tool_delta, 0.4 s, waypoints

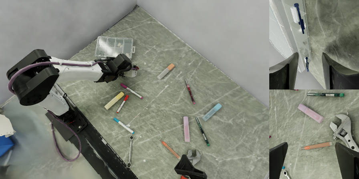R 211 606 -108, 50 48 72, 51 50 -70, 89. L -127 715 384, 4 74 67, -9 67 -74, 43. Camera 748, 0 95 31, 100 0 0

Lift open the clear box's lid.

R500500500 L506482499508500496501
